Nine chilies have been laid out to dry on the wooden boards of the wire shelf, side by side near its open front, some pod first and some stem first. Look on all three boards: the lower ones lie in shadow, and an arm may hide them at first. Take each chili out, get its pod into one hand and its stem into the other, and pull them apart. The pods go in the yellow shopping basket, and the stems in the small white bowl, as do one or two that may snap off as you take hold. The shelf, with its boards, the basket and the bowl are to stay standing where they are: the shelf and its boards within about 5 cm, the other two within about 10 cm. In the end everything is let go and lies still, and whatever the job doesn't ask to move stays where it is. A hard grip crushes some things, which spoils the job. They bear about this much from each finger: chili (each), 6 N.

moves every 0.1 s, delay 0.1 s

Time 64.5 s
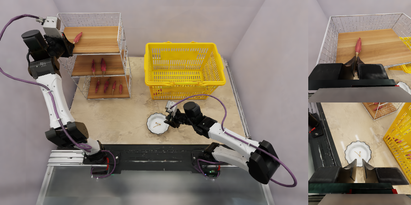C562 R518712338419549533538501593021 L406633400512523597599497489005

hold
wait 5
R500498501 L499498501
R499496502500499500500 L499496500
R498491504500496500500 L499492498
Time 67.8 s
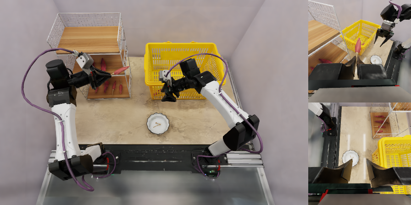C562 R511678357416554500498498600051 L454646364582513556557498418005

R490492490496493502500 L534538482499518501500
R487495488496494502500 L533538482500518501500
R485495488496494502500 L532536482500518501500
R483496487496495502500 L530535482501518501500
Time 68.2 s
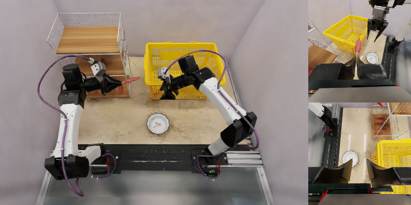C562 R510676358416554497495498600051 L465657360589516542543497410005

R484496489496496502500 L528533483500517501500
R487497490496497501500 L522529486500514501500
R489496492498498501500 L518526488499512501500
R491496494498498502500 L515523489499510500500
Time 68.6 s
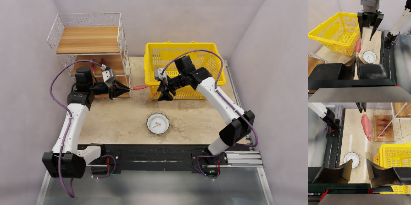C562 R506676356416554494493500600051 L473664357594518529530499405005

R493497494 L513521488498509500500
R494498495 L511521489497508500500
R494498495 L509518490497507500500
R494498494 L507517490497507500500
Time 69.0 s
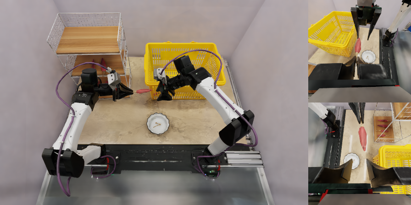C562 R505675356416553494493500600051 L477668356595518523524500403005

R495499494 L507517490497506500500
R495499495 L507517490497506499500
R497499496 L507518489496506499500
R498499498 L505516490496506499500
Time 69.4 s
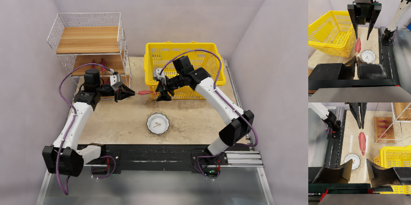C562 R504675355416553493492500600051 L479670355596519520520501402005

R499499498 L504513491496505499500
R499499499 L502511491496504499500
L502510490496504499500
L501509490496504499500
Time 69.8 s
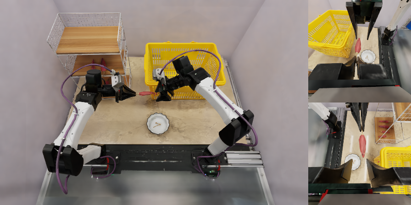C562 R504675355415553492492501600051 L480671355596519519519501402005

L501510490496504499500
L501508490496504499500
L501506492497503500500
L501503494
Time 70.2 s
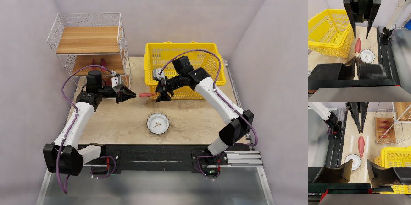C562 R504675354415552492491502600051 L480673354597519517517499401005

L500501497
L500501498
hold
hold
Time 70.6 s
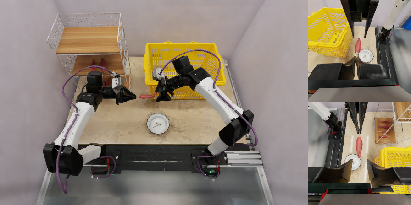C562 R504675354415552492491501600051 L480674353597519515516498401005

hold
hold
L500498501
L500498501
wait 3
R493501499
R485503497
R479504497
R476505498
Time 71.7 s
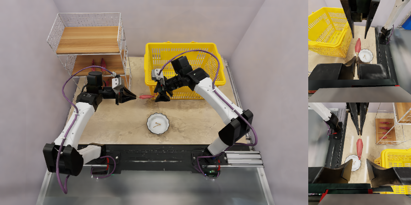C562 R502675353415552490490502599051 L480674353597519515516497401005

R477505502501503498500
R479505504501504498500
R481503505502504498500
R488501506502504499500
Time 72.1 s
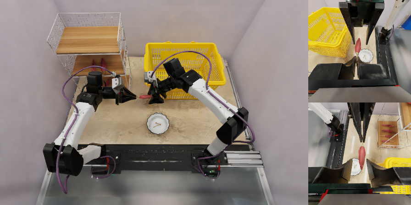C562 R494676351415552488488502599051 L480674353597519515515497401005

R490500507502504499500
R492500507502504499500
R491500506502503499500
R490501504501503499500
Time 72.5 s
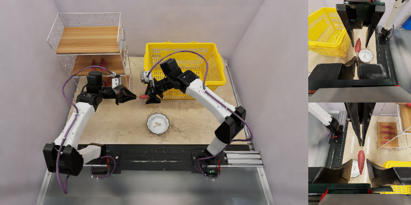C562 R491676352415552489488502599051 L480674353597519515515498401005

R490502504501503499500
R490501505501503499500
R493501505502503499500
R496501506502504499500
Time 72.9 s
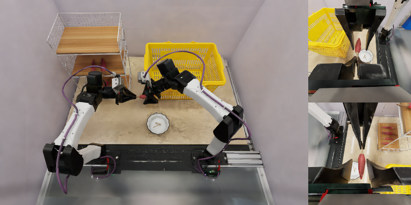C562 R488677351415552489488502599051 L480674353597519515515498401005

R499501505502504499500
R500501505502503499500
R500501504501503499500
R500501504501503499500
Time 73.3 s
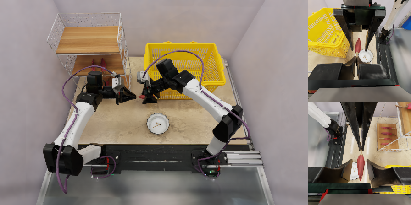C562 R487677352415552490489502599051 L480674353597519515515498401005

R500501503
R500501502
hold
hold
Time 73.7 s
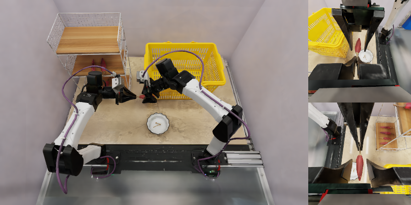C562 R487677353415553492491501600051 L480674353597519515515498401005

hold
R501501499
R501501498
R501501498
R501501498
R501500498
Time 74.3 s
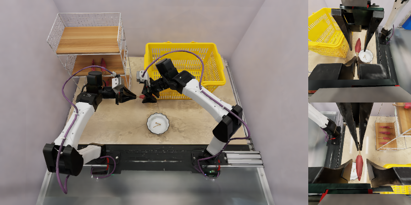C562 R487677353415553492492501600051 L480674353597519515516498401005

hold
hold
hold
R501499499500499500465
R501499499500499500465
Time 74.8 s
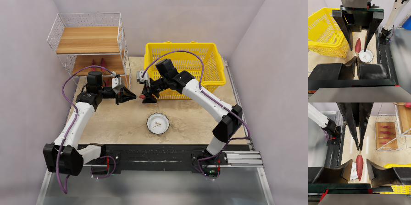C562 R487677353415553492492501600051 L480674353597519515516498401005

R501499499500499500475
hold
hold
hold
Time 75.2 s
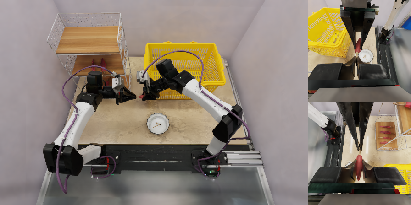C562 R487677353416553492492501600018 L480674353597519515516498401005

hold
hold
hold
hold
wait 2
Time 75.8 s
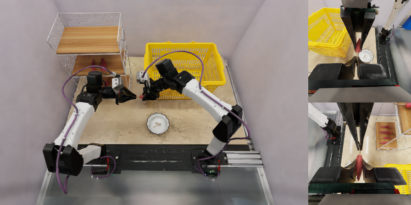C562 R487677353416553492491501600018 L480674353597519515516498401005

hold
hold
hold
hold
hold
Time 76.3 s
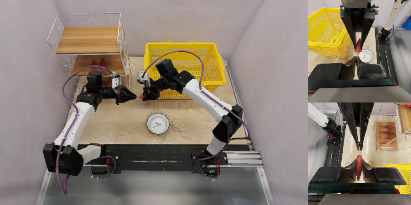C562 R487677353416553492491501600018 L480674352597519515515498401005

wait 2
R501499500 L498500500
R503499500 L496500500
R506499500 L493501500
R508499500 L491501499
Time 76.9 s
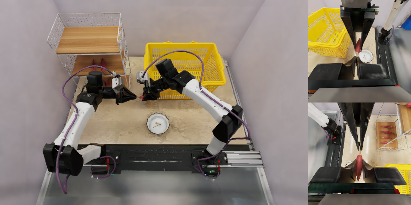C562 R487677352416553491491502600018 L480674352597519514515497401005

R511499501 L488501500
R511500502 L490502500
R509500502 L493502499
R505502503 L498503496
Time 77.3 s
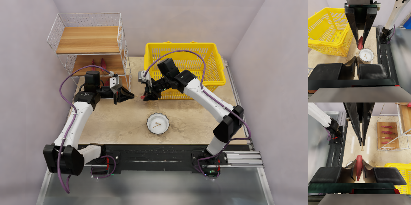C562 R489676351415552489489503599018 L478673353597520516517499401005

R504503504502502499500 L499502496
R503504505502502499500 L499502497
R503504505 L499501497
R502504505 L499501497
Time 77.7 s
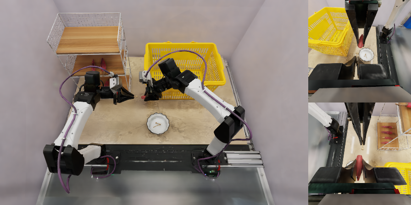C562 R490676351415552489489503599018 L478674353597520516517499401005

R500503505 L499500497
R499501504 L500499498
R499500503
R499500502
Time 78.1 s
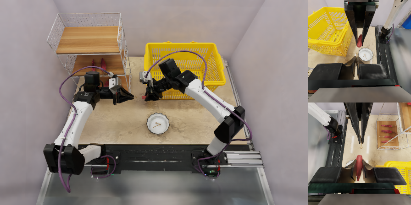C562 R490677352416553491490502599018 L477674352597519515515498401005

hold
hold
hold
hold
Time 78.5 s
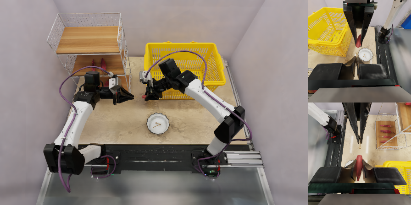C562 R490677353416553492491501600018 L477674352597519514515498401005

hold
R502498503 L503504500500499501500
R504496507500501500500 L506508499499499502500
R511492517500503500500 L514518497499498506500
R516487527500504500500 L520529495498497509500
R521483535500505501500 L525541493497496513500
R521486538499504500500 L525546495497493514500
